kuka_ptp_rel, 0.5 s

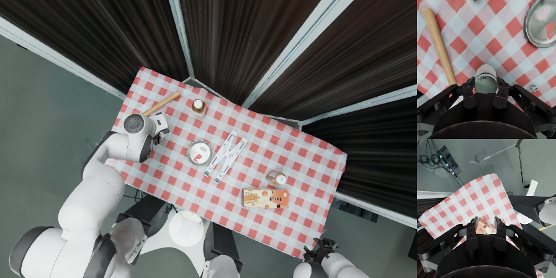R joints -13 -22 -24 -149 -11 129 47, 328 -493 244, 0 0 -100, -86 50 0, 42. L joints -6 18 11 -133 -7 151 12, 515 306 74, -1 0 -100, -71 -70 0, 55. Camera 531 37 1143, 4 2 -100, 37 -93 0

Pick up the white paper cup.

R: GRIP(41.6)
L: PTP_REL {A1 0.99, A2 -3.19, A3 -0.45, A4 -0.17, A5 -1.67, A6 -2.87, A7 0.91}
